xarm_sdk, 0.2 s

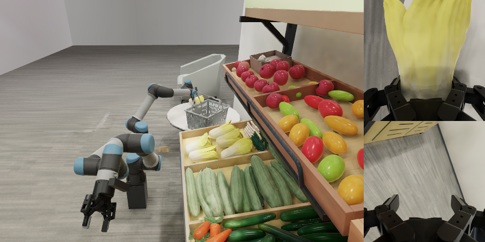R 34 -1162 412, -10 -83 -55, -42 -47 78, 85. L 550 947 44, 29 29 -91, 5 -96 -29, 68. Camera 304 -1731 1091, 3 90 -44, 100 -4 0
right.set_servo_cartesian([33.6, -1162.5, 412.0, 125.2, -17.7, -18.6])
right.set_gripper_position(848)
left.set_servo_cartesian([549.9, 947.1, 44.0, -162.6, -16.9, -2.3])
left.set_gripper_position(681)

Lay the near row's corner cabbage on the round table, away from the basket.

right.set_servo_cartesian([33.7, -1162.5, 412.0, 125.2, -17.6, -18.6])
left.set_gripper_position(342)
